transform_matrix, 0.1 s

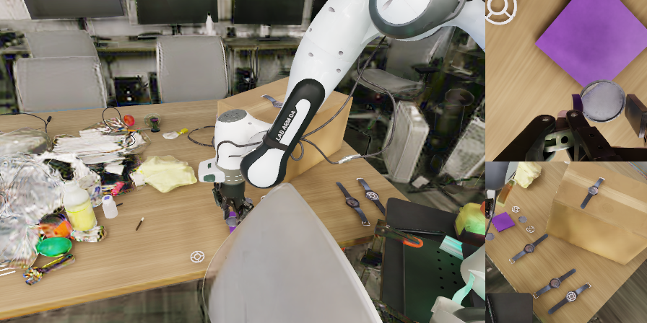R 602 -40 56, -2 -1 -100, -98 22 1, 40. Camera 309 544 700, 35 -76 -55, -90 -43 3
matrix: -0.217 -0.976 -0.016 0.602 -0.976 0.217 -0.008 -0.040 0.011 0.014 -1.000 0.056; gripper: 0.040

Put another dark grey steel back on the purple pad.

matrix: -0.445 -0.896 -0.001 0.615 -0.896 0.445 0.006 -0.045 -0.005 0.004 -1.000 0.054; gripper: 0.000
